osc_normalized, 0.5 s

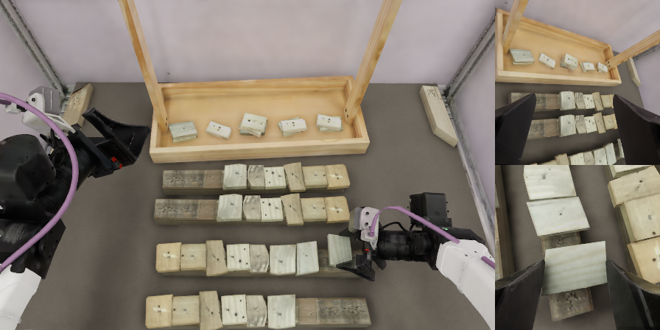R 237 -190 85, 19 85 -49, 98 -19 4, 66. L 355 225 336, 93 -30 -20, -13 -81 57, 88. Camera -20 6 875, 51 1 -86, 1 -100 -1

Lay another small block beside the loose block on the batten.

[0.001, 0.041, -0.074, 0.006, -0.002, 0.005, 0.43, 0.000, 0.000, 0.000, 0.000, 0.000, 0.000, -1.00]
